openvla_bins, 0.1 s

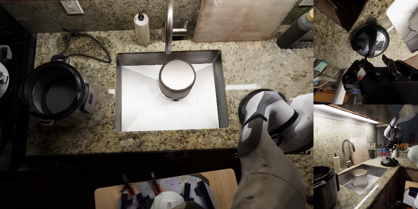R 475 19 837, 21 2 98, -70 -69 17, 58. Camera 989, 0 -23 -97

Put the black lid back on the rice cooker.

129 128 136 128 128 128 168
